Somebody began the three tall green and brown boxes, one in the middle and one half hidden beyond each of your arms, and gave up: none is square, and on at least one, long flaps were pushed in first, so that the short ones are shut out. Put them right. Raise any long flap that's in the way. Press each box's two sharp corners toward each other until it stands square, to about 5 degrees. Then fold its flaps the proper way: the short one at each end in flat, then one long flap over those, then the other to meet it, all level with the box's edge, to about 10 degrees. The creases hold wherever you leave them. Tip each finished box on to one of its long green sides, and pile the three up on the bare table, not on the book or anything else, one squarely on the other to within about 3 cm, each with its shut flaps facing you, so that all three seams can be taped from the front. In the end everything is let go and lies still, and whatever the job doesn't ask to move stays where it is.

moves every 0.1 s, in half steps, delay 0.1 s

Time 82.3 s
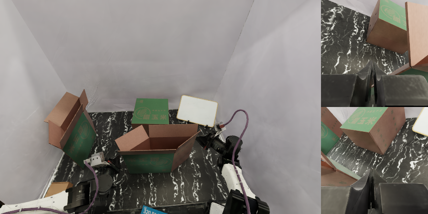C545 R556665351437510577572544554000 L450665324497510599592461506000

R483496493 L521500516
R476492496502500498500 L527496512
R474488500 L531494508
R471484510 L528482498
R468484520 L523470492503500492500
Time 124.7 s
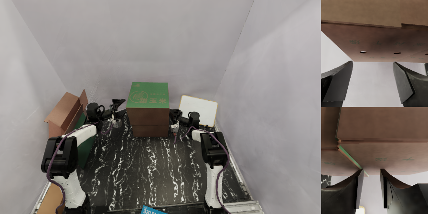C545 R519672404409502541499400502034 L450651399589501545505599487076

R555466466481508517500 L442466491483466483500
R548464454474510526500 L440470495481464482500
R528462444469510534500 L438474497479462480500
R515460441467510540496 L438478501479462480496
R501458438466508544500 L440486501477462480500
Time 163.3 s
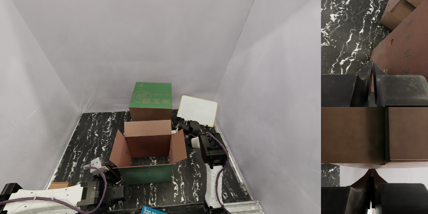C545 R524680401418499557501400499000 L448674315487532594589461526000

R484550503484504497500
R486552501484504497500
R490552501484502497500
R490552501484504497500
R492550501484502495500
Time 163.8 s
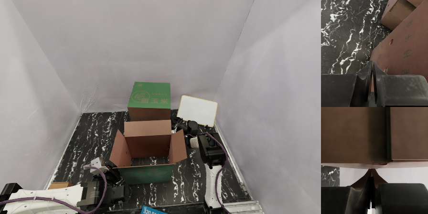C545 R522681401418499557501400499000 L448674315487532594589461526000

R492548499484502495500
R492548499484502497500
R492546499486502497500
R494542500488502497500
R496536500488502497500
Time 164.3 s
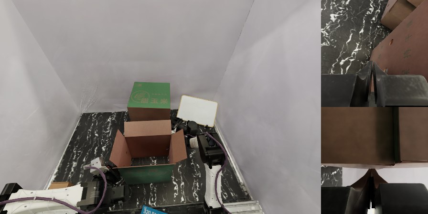C545 R521684401418501558500400502000 L448674315487532594589461526000

R500522498492502497500
R500508498
hold
R502494498
R502494496
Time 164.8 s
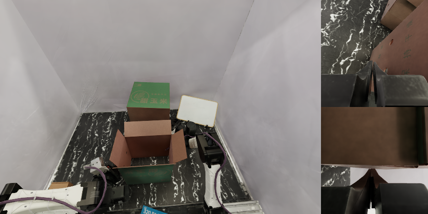C545 R521688401419505558499400506000 L448674315487532594589461526000

R502494496
R502494496
R500492498
R500490500
R500488500
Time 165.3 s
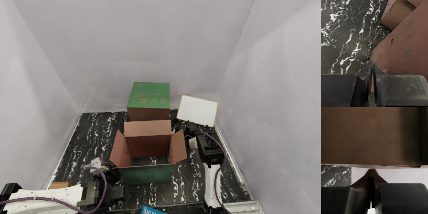C545 R521688401419505558498400507000 L448674315487532594589461526000

R500490500
R500488500
R500490500
R500490500
R500490500
R500492500
R500492500
R500494500
R500494500
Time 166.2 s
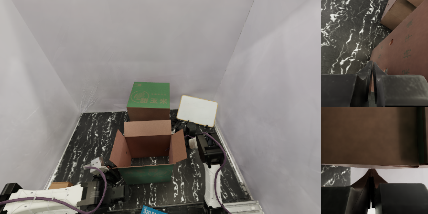C545 R521688401419505558499400506000 L448674315487532594589461526000

R512494497 L492496493
R523494494 L485492489498502502500
R535494489494500506500 L471472482493508508500
R541490485487500509500 L460452475489514511500
R539488483477500516500 L460428471483524517500
R529486482468498524500 L466414471478532524500
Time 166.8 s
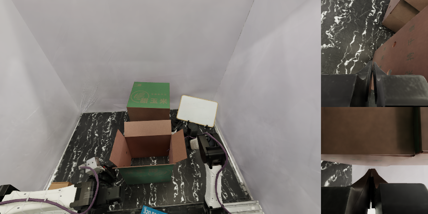C545 R526687399420505560501400509000 L443669313489534594589461524000

R513492485470496522500 L476436476480528527500
R505500482462496525500 L481444480477532532500
R506508480452496528500 L485446485475536536500
R508508477445498532500 L495436492473542532500
R510504477441498533500 L508428495474550526500
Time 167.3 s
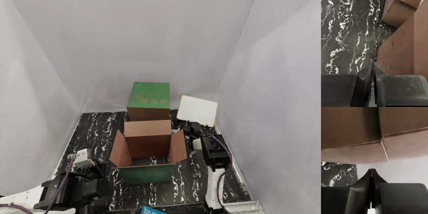C545 R526683397419504559514404525000 L438655311497543590596476515000

R510506475439498535500 L522434500476558520500
R508510473437498535500 L540440503479564516500
R508514469435498535500 L554454506481570513500
R507514466433498535500 L562458505485574507500
R507510462433498535500 L564466505490578501500
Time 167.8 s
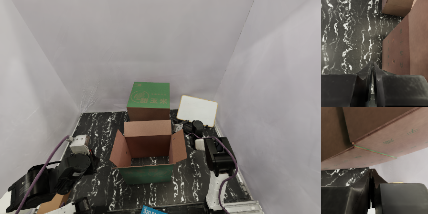C545 R527680392419505558531419549000 L435647313510557581599486498000

R509508461435498535500 L564466505496580498500
R507508456433498535500 L562468505503580492500
R508506452433498537500 L560466503509580489500
R508502444433498537500 L558468503513580485500
R509498439433498537500 L554472502515580485500
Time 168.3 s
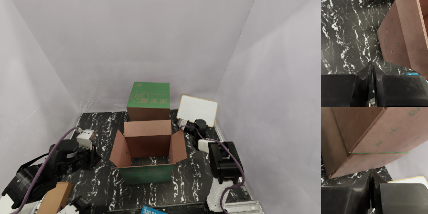C545 R528676386418506557545444570000 L437648314532564570594486470000

R512490427435498535500 L552476502519582485500
R512482419435498535500 L550482502519582485500
R513480411435496533500 L550482504521580486500
R513480409437496533500 L550480504521576486500
R512494425444496528500 L548480500521566488500
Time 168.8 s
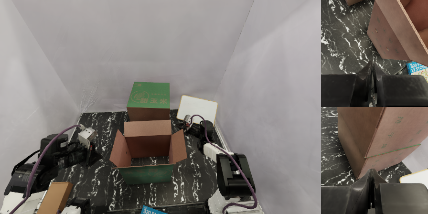C545 R530666372417506556553473580000 L439648316555559559580483442000

R510502423444496526500 L544478499521562488500
R508502420444496526500 L540478497521558488500
R508504420446498524500 L536478499519552487500
R507492416448498526500 L536474503519552485500
R505490414446496526500 L538468503521552486500
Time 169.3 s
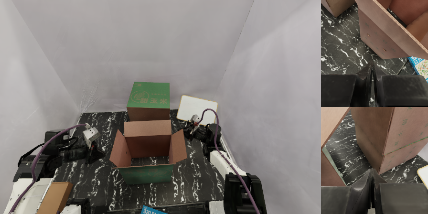C545 R532659358417506555555496583000 L442649318569556546563485424000

R504498420446496526500 L536462503523550486500
R505498416444496526500 L538452505525550486500
R503498414442496526500 L540448507527550484500
R503500416442496526500 L538446505527546484500
R502500424446496524500 L538452505525544484500
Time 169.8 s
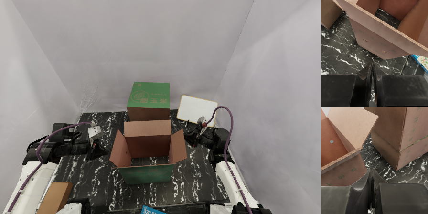C545 R533651343416505554554518582000 L444649321578553533546489412000

R501508436448496522500 L536454501521538484500
R502516446450496520500 L534454501521536484500
R501518456454496518500 L532454499519532483500
R501518464459498517500 L532456497517528483500
R500518472465496513500 L531458494513524483500
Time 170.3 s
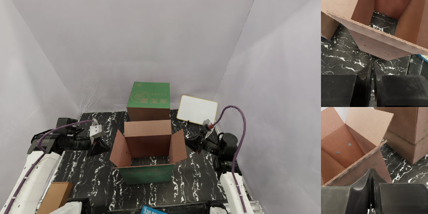C545 R533647333416506553552534579000 L446647323582552526534494406000

R502520478467496511500 L531460494513522483500
R502518480471498512500 L529458494511522483500
R502516480471498510500 L531458494511522483500
R502510480475498510500 L531458494511522483500
R502512480475496510500 L531460494511522483500
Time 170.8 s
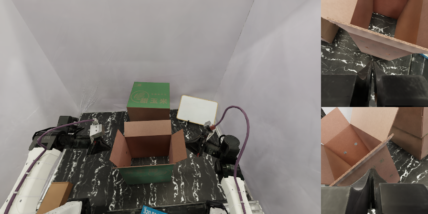C545 R533647329415507553551541576000 L446647324583551524530496405000

R503512488477496508500 L531462492511520483500
R502516494477496508500 L529462492510518481500
R502516498479496506500 L529462490510516481500
R502514498481498507500 L529462490508514481500
R502514500483498507500 L527462492507514483500
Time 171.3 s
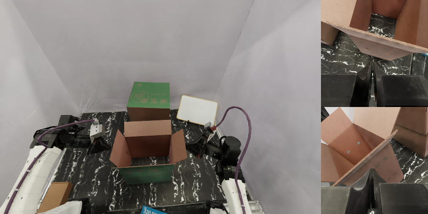C545 R533647328415507552550544575000 L447646324584550522527497404000

R504512500484498505500 L525466492507512485500
R502512502486498505500 L519472493505510486500
R502510500490498503500 L515484493501506488500
L508490497501504492500
L504494498
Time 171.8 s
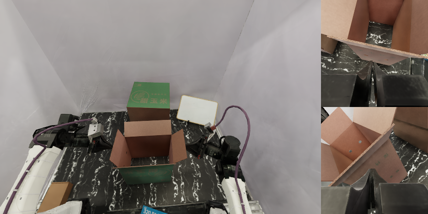C545 R533649328415509551548551571000 L450642323588544519522499402000

R500494500
R498492500
R500492500
R500492500
R500492500
R500494500
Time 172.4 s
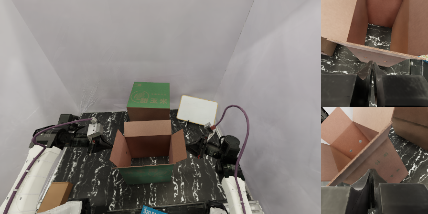C545 R533649328414509551548552571000 L450642322589543518521498402000

hold
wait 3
R498496500502498498500
R496494500
R486480499507492491500 L500500502
R476474496509486483500 L502500500
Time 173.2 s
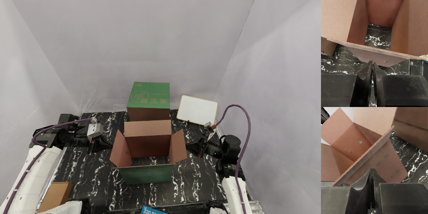C545 R533646328414509551548550572000 L450642323589543518521499402000

R460466497514478473500 L514492501498500504500
R448472496517472467500 L526488500
R440492497515472463500 L544482501
R438506499515474461500 L550484506498494504500
R440524499515476459500 L553490510500490504500
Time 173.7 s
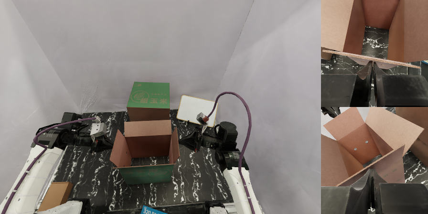C545 R523635327408516535539531587000 L457640321589544514516497401000

R442534501515478459500 L553492510502488504500
R450544504515480463500 L549502512502486502500
R456548505515482465500 L543516515500486502500
R463552505514486469500 L537528519498486502500
R469550506514486471500 L531530518500486502500
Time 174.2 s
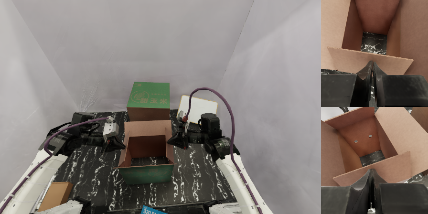C545 R511637326407531522528515595000 L467640320588545513516498401000

R482542505510492477500 L519522518500486502500
R485538507510494479500 L515522517502488502500
R488538505508494481500 L511518515504488500500
R488534503507494485500 L511522513504490500500
R488534503505492484500 L509522511502490500500
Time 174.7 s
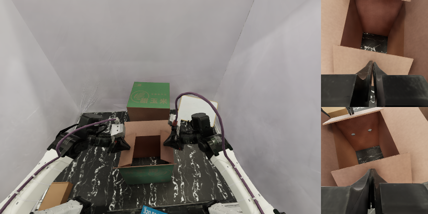C545 R507642326409538519523507597000 L471643321588546514518497402000

R490534503505494486500 L507520511504490500500
R490536503505492484500 L507520509504492500500
R492532503505494486500 L505516508504492500500
R494530504505494488500 L503514508504492500500
R494528502505496488500 L503514508504492500500
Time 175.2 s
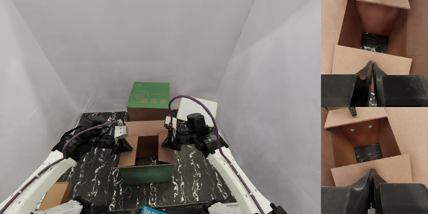C545 R506645326411542516519503598000 L473646322587546515518498402000

R496524502503496490500 L502514506502492500500
R496522500501498492500 L500512506502492500500
R498520502501498492500 L498508506502492500500
R498520500500498494500 L498506506502494500500
R498520500500498494500 L498506506502494500500
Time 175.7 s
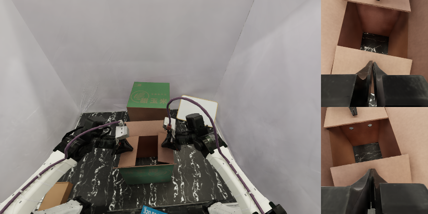C545 R506645326411543516518501598000 L473647322587546515519497402000

R498518500498500494500 L498506506502494500500
R498518500498500494500 L498506504502494500500
R498516500 L498504504
R500512500
R500508500
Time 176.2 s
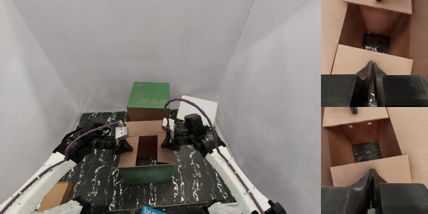C545 R505647326412545516518500598000 L473647323587546518521498402000

R502506498
R500506498
R500504498
R500504498
hold
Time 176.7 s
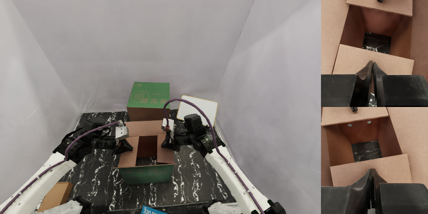C545 R505647327412545516518500598000 L473647323587546519522499402000

hold
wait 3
R500500500 L500502498
R498504500 L500504498
R498508500 L500506498
R498510500 L500506498
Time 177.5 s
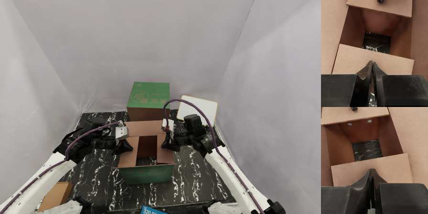C545 R506649326413546515518502598000 L473648323587547519522498402000

R500492502 L498488498
R502474504 L496472498
R515456515504502506500 L505444482504494496500
R526442526501504510500 L514420471506488494500
R524446526501502510500 L516422471507488492500
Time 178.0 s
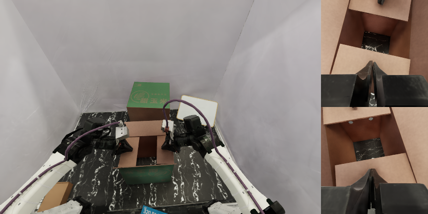C545 R507648327413546516519502598000 L474646321587547519522498403000

R536464533495502516500 L523424464507480491500
R537480535490500519500 L529430462507474491500
R547484544488502525500 L543432457507470491500
R535480535492502523500 L534436475509472489500
R532482533494500526500 L531434486509464485500
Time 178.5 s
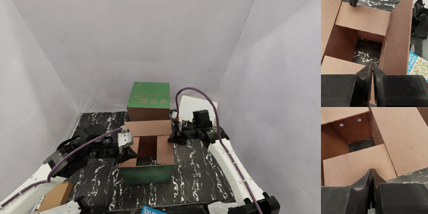C545 R516648336411542520527512596000 L483638307587545522525500403000

R533484537494498528500 L535432487511460483500
R542494549490500531500 L546428474514458481500
R539498545490500527500 L537430483514464481500
R520500548492498527500 L535436493514458477500
R504498548492496529500 L539450495512452475500
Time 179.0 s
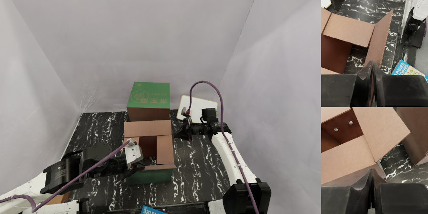C545 R524651345408533522530524592000 L491633298585541534536503407000

R501504560488498531500 L552460480512452473500
R500504546488498525500 L541468491510460479500
R484502549482500525500 L537500513508454479500
R464496551480500525500 L536524523510450477500
R451494556480500527500 L541536513510452475500
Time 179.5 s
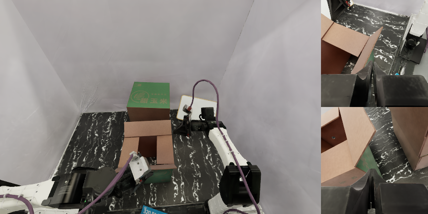C545 R522655355405524521529535589000 L499633291581530550551506414000

R440490551476498524500 L543538517510458475500
R432480545476498522500 L537530539508456471500
R450448524487498513500 L522500554504464472500
R469424512500500506500 L512476555502472478500
R490400495510504499500 L503452558497480484500
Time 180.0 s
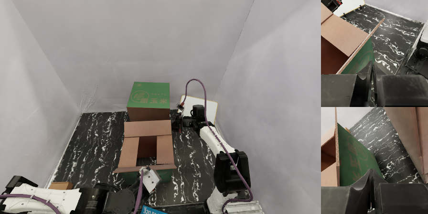C545 R512656361403518517524551583000 L506645292575523562563506422000

R500396480515506493500 L499446562495484490500
R504404452513506487500 L501448562494490494500
R503406434519504483500 L502456556492496499500
R506420420521504484500 L500474554492498503500
R507440414522504482500 L502484552491500507500
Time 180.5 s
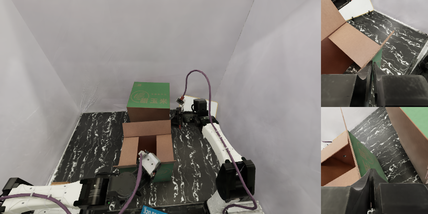C545 R511642355405523520529543585000 L506639303571523567568502427000

R509464416519504483500 L502496554489500509500
R508486422518504481500 L502504554487500513500
R507508436513504483500 L502516554485502515500
R506516452514504481500 L500526552483502517500
R507520462514504481500 L500536546483502517500
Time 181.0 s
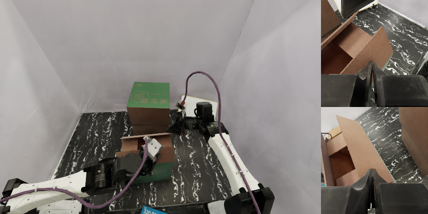C545 R512638341408530524533531589000 L505642314568534565569502428000

R507520466516504481500 L499540538483502517500
R508522469520506481500 L502532526485502513500
R508522471522506482500 L501520518489500509500
R508520475522506480500 L501502512494500504500
R507514483524506480500 L499500512
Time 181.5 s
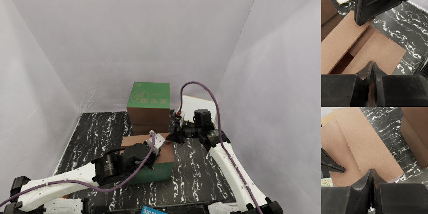C545 R512644334412538528537521590000 L505649318566544561568502426000

R507512491519506483500 L499500512
R506514494517504485500 L499500512
R508512497515504487500 L499500512
R506512498515504487500 L499500512
R506508498515504489500 L497500510
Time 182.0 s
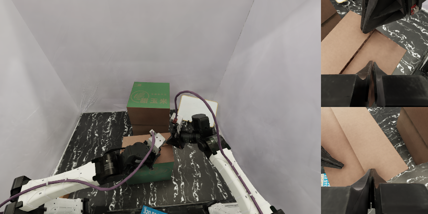C545 R512648332416544532540511591000 L506649318566546560567501426000

R506504498515504491500 L495500508
R506502498515504491500 L496500506
R506498500512504495500 L496500506
R506496502508504497500 L496500504
R504496502506502498500 L496500504
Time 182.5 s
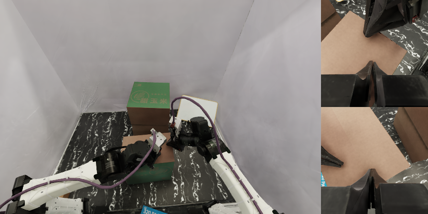C545 R512649331418545534541504591000 L506649319566546560567500426000

R504496504 L496500504
R504496504 L496500504
R504496504 L496500504
R504496504 L496500504
R504496502 L496500504
R502496502 L496500504
R502496502 L496500504
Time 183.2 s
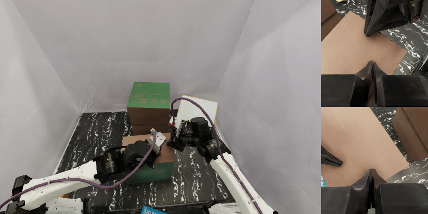C545 R513649331419546536541502591000 L506649319565546560567500426000

L496500504
hold
hold
hold
hold
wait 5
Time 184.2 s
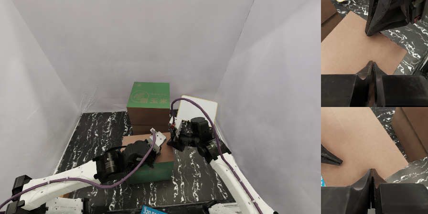C545 R513649332419546536541502591000 L506649320565546560568501427000

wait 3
R498496500 L500498498
R498492498 L500494498
R498484500 L500482498
R500476500 L500472498
R500468500 L502464496
R500468498 L513454493500504494500
R498480496 L501452490499510492514
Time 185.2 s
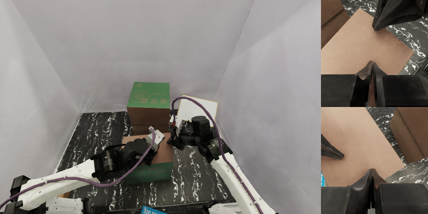C545 R513645332418543538541499591000 L502647321560549563571504429000

R500492496492500497500 L483454491499514492506
R504496498492498497500 L456456493496520494508
R510496501492498497500 L441448485495528492500
R514492501494496498500 L435442479495534488505
R528492502494492500500 L436452473495538490509
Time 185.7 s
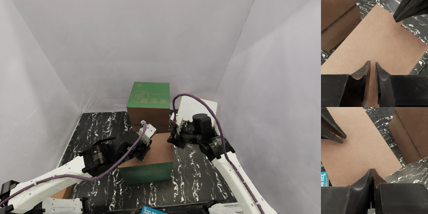C545 R514642332418544537541500591000 L489643326558552563572504431008

R538494501494488500500 L442468469492542493509
R544498499492484499500 L446480468490546495506
R529502492492484499500 L471488466490542495500
R527514486492478501500 L471488462492546493511
R529524482492474503500 L469484457493548491511
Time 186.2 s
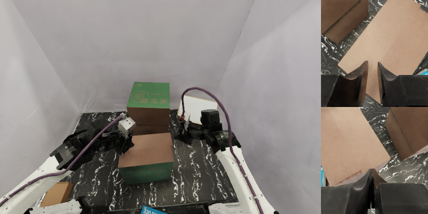C545 R521641335418545534538500592000 L472641327561557554566500425020

R537528487492472503500 L453478460493550491508
R529524488494476504500 L469476461497544490500
R518532481494474506500 L478480454499550488516
R512540477496472506500 L478486452499554484516
R516548479493472508500 L461490455499556484512
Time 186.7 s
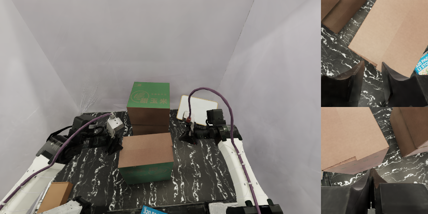C545 R529646335415546525528500596000 L457644326566563542558495418042

R510542481491476507500 L479486460501548482500
R506552480489476507500 L497502460504554480521
R500556478491474509500 L506518468506558476520
R500562478489472509500 L500534476504556474514
R494570477487472511500 L507558485504552470514
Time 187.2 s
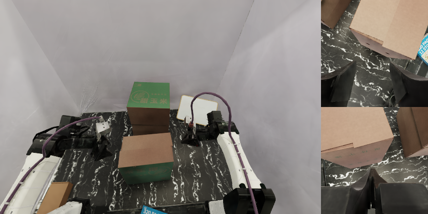C545 R532656336412546514515499599000 L445649324572563531545493411063

R488570477487472511500 L527568486509552467513
R482566475489472511500 L541570489513548463509
R484542477489480511500 L542534495517538467500
R480536474489482511500 L546524506521532466500
R474528472489484511500 L549516512523526466500
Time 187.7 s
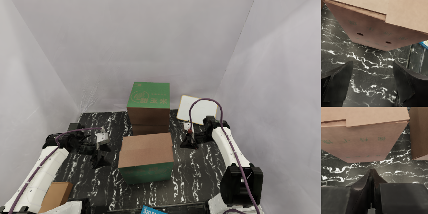C545 R532668336411546503502498600000 L444665321579559515527488405075

R470528470487484511500 L551524510519524465500
R470528472483484511500 L550518508517522467500
R472524474483486511500 L547506510518520469500
R478520474483490511500 L546496508514518471500
R478514472483492511500 L544494503512518471500
